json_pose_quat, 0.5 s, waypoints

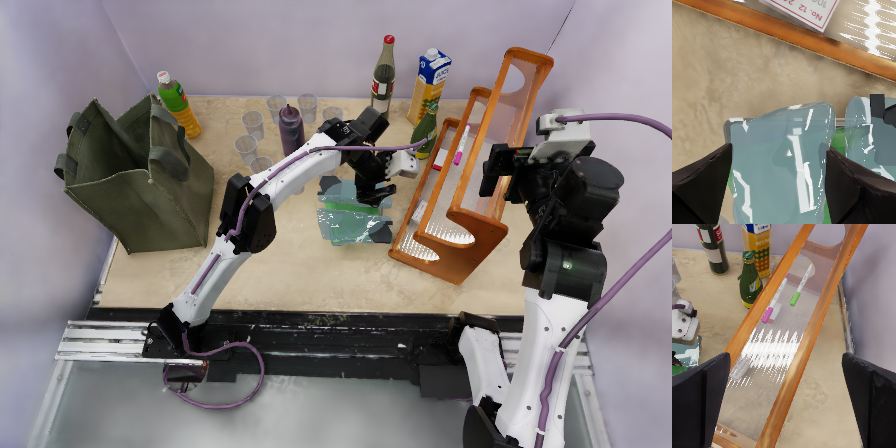R 254 -336 369, 97 -3 -24, 0 -100 9, 90. L 373 -128 85, -3 -59 -81, -100 7 -1, 70. Camera -144 -34 890, 46 1 -89, 2 -100 0
{"right": {"position": [0.254, -0.336, 0.369], "rotation": [0.037, 0.786, 0.027, 0.616], "gripper": 0.090}, "left": {"position": [0.373, -0.128, 0.085], "rotation": [0.222, 0.649, -0.696, 0.215], "gripper": 0.070}}

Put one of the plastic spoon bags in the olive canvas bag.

{"left": {"position": [0.371, -0.128, 0.121], "rotation": [0.249, 0.640, -0.688, 0.235], "gripper": 0.062}}
